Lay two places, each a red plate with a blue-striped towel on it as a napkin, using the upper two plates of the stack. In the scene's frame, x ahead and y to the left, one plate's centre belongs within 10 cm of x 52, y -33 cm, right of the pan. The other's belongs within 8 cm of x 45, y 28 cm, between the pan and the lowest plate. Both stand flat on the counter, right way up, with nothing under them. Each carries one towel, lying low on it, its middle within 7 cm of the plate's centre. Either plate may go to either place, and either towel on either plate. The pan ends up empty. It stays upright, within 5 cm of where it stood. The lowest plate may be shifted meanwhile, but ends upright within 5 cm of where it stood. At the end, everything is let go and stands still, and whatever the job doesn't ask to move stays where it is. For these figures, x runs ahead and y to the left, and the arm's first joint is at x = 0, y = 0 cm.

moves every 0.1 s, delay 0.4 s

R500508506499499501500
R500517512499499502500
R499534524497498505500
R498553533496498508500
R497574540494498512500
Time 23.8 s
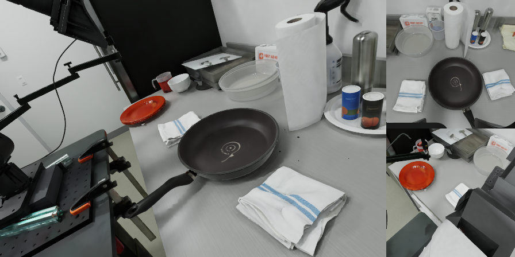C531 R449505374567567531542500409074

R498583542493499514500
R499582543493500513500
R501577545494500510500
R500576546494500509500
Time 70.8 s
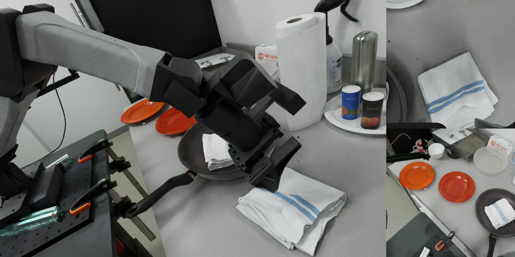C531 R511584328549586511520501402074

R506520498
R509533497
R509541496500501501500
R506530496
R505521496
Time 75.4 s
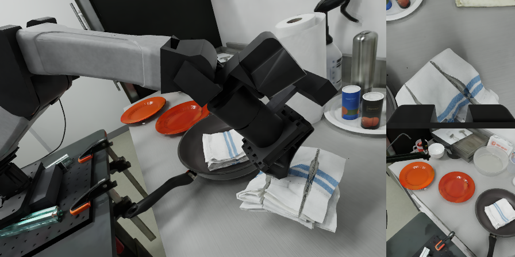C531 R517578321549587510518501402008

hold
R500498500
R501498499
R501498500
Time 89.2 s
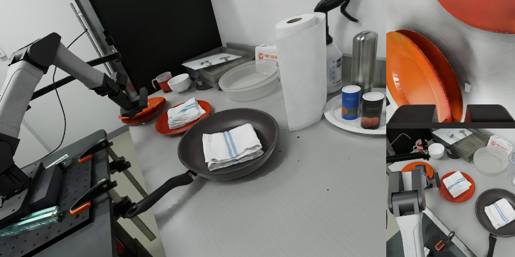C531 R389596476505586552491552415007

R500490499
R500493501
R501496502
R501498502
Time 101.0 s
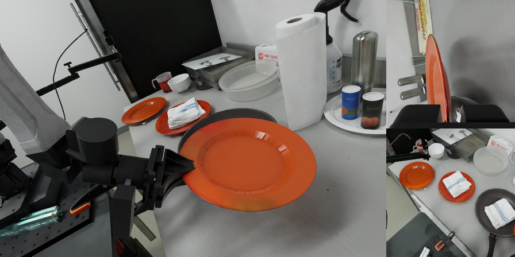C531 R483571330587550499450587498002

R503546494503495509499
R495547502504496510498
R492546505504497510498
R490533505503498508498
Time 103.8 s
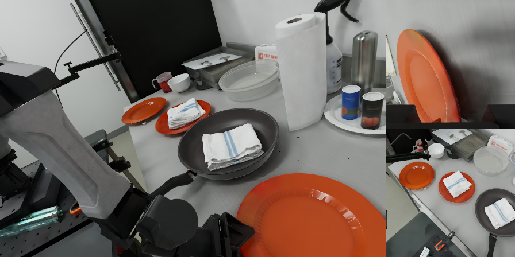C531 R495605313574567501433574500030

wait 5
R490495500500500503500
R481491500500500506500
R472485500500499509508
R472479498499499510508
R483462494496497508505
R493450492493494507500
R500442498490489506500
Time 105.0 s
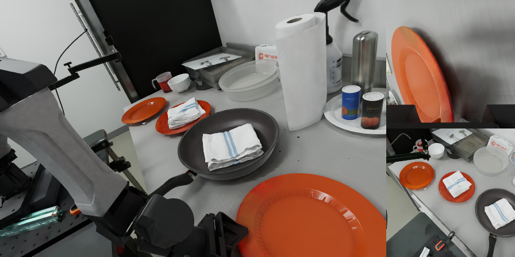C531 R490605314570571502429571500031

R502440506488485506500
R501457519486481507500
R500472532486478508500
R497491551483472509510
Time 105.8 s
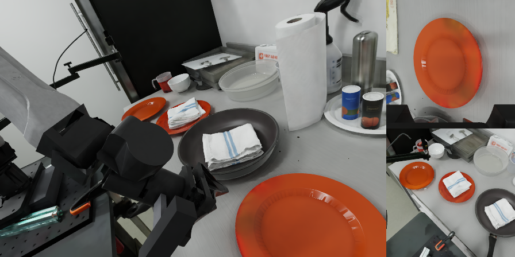C531 R488579320561579503425559471040

R508500569474459503507
R503508568473460505511
R498516567472460508506
R493521559473463509509
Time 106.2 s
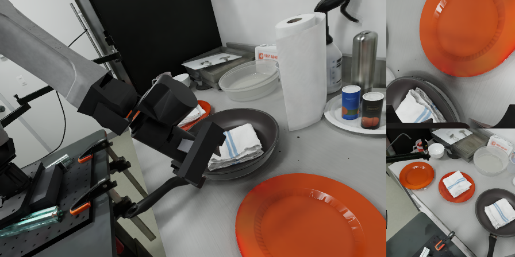C531 R486580344552585509441544432055

R492521553474465509505
R492517535479473508506
R493514522483480507500
R494512504488489506500
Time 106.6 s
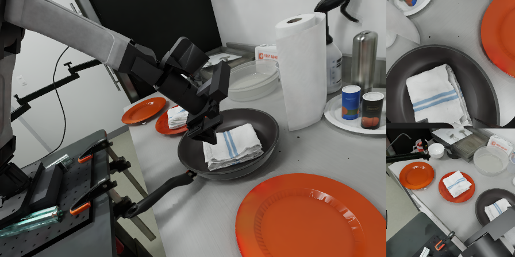C531 R490578371548587511479524405068

R496511494492495505500
R497511491495499504500
R498511494497500502500
R501510496
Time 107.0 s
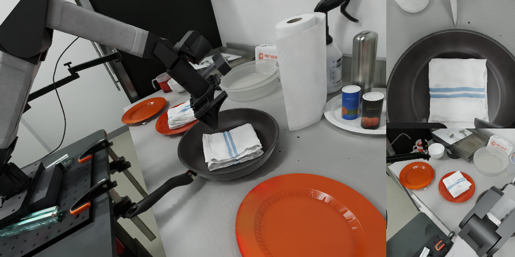C531 R489580387542590509507507400073

R502509497
R502508498
R502505499
R504500500
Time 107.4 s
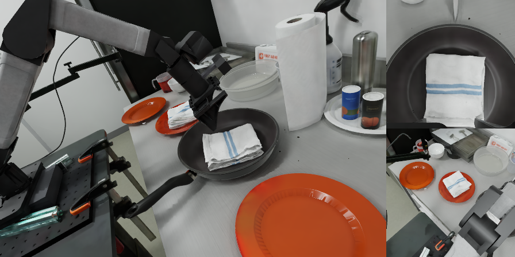C531 R488580386539592505511501401073

R505497500
R505497500
R503498500
R502499500
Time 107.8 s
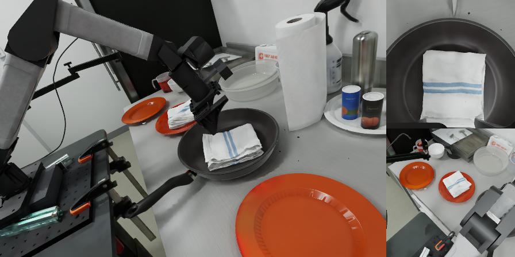C531 R487583386537593503511499401073

hold
hold
hold
hold
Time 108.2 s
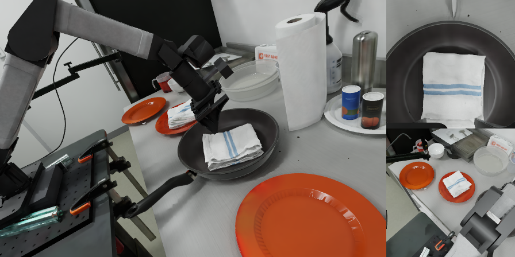C531 R488583386538592504511500401073

R504509499
R507519498
R512532497
R512543496
R507534497
R504526499
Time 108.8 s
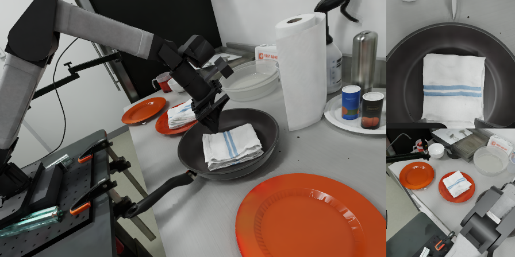C531 R489583386539592504510500401073

R504518501
R507516503
R506520503
R501523501
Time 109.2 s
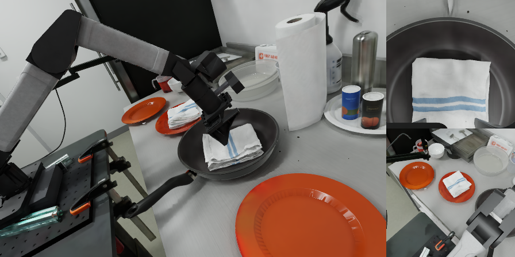C531 R492595384538592503509499400073

R498525500
R498518500
R497515500
R495515499500500502460
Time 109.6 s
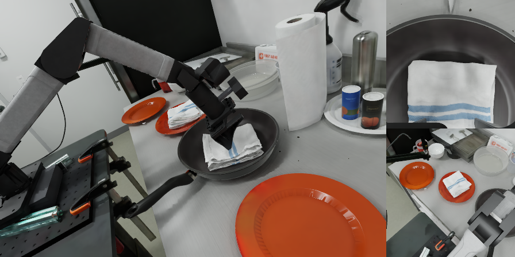C531 R494599385540592503510499400073

R493515498500500503460
R491516498500500504460
R488518497499500505460
R488517498499500505468
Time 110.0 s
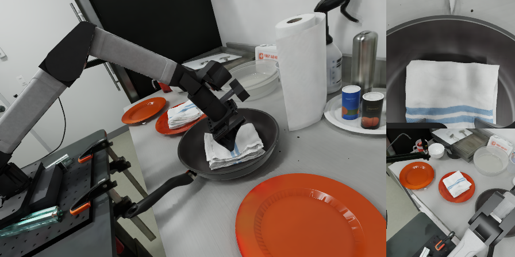C531 R495601385541591504510500400067

R488514498499500505468
R488512497499500505468
R488500498499500504490
R488490498499500504490
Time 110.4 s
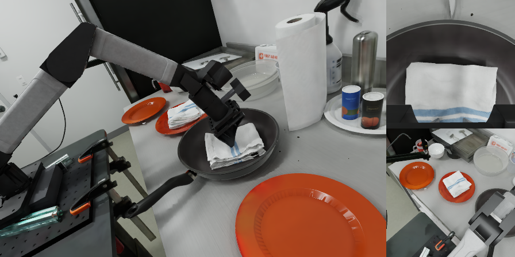C531 R496601386542590504510500400034

R488470497499500504490
R488451497499500505490
R488434498499500505490
R492421499
R502425503
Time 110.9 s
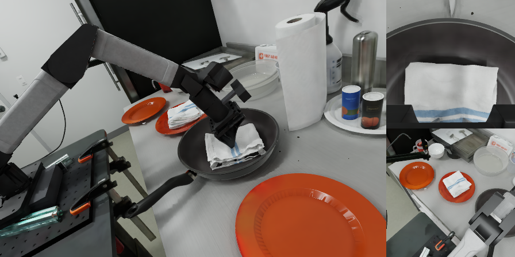C531 R496602385542590504510500400033

R511425506503500494490
R515430507503500492490
R514441507503500493490
R514448506503500493490
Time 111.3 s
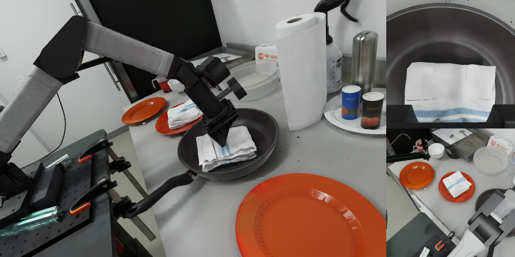C531 R490596383533595501510497401033

R514452507503500492490
R515453507504500491490
R516453507504500491490
R516453507504500491490
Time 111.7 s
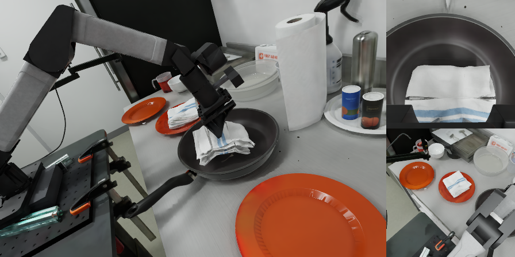C531 R490588383532595500510497401033

R516456507504500491490
R514464506503500492490
R510476504502500495490
R505489502
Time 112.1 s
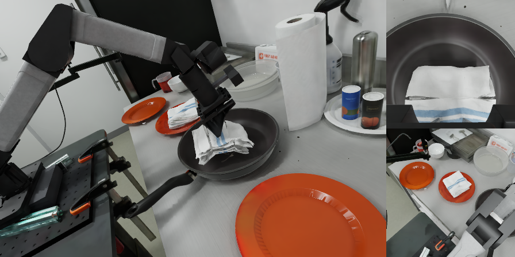C531 R490587383532595501510497401033

hold
R497504499
R497504499
R498504499
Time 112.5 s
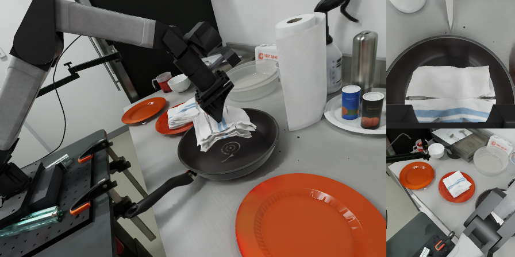C531 R494576385539592504510500400033

R498504500
R499504500
R499504500
R499503500
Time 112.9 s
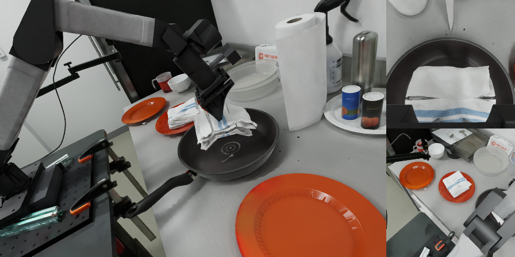C531 R494576385539592504510500400033

R499503500
R499503500
R502495492
R505487485
R512476468500501499490
R520466453500502497490
R528468436500504493490
R533471426499505490490
R537476422499506487490
R539483422499506485490
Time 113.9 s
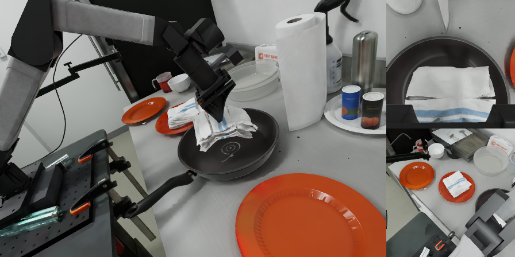C531 R495575380537593503509500400032

R539488423499506485490
R539490424498506484490
R540493425498505485490
R543496426498505484490
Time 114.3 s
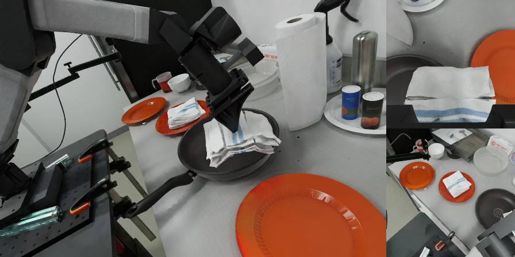C531 R504570355542591499498499400032

R539516439498504487490
R529538451499503491490
R516561474499500496490
R508574491
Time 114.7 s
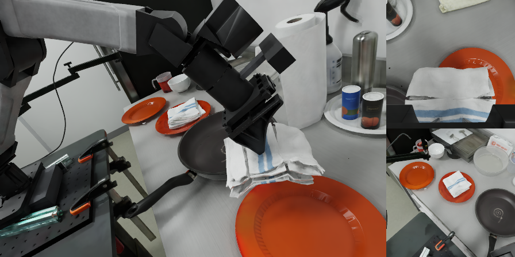C531 R514566329553584493487499401032

R505568502500497499490
R505559506500497498490
R504546505499497498490
R504538504499498498490
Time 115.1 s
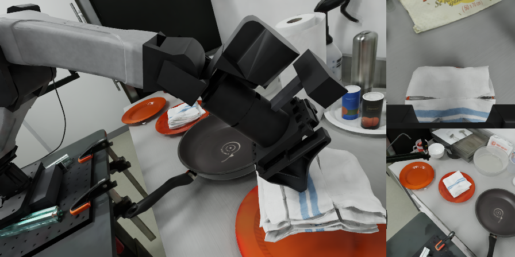C531 R522574311560579488480500402032

R503533504499498498490
R502533505
R501527505499498499536
R500522505499498500536
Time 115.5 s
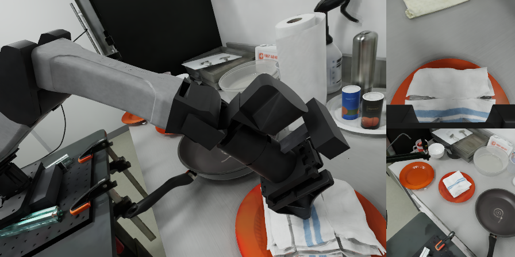C531 R522590311560579489481501402032

R499517505499498500534
R500514505499498500513
R498515505
R497516505
